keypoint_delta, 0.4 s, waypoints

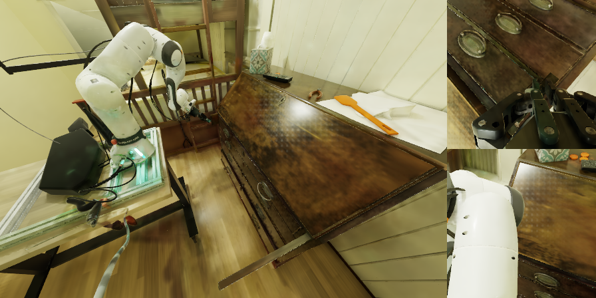R -173 590 959, 80 54 -26, -26 70 66, 15. Camera 517, -5 70 72, 100 8 0

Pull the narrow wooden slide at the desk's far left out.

R426499473495510506502490488
